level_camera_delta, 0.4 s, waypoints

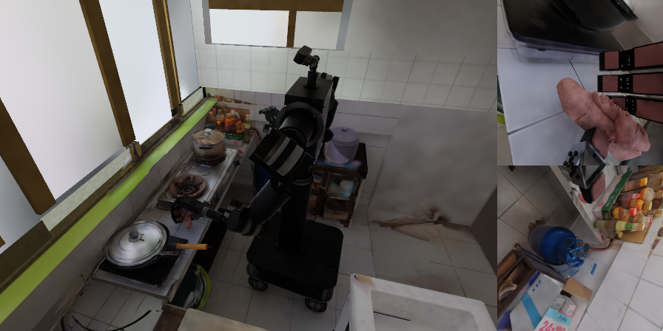R 141 917 1849, -86 36 37, 39 -1 92, 117, tips -37 84 167, 70 211 227, 66 238 202, 64 257 169. L -373 1163 1144, -27 68 68, 95 10 28, 31, tips -23 -99 156, -26 -136 153, -39 -149 123, -39 -165 95. Camera 1226, 0 56 83, 100 0 0

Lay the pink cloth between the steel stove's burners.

Rt500500500m499500500r500500500 L513444500501504499499i500499500m500500500r500500500
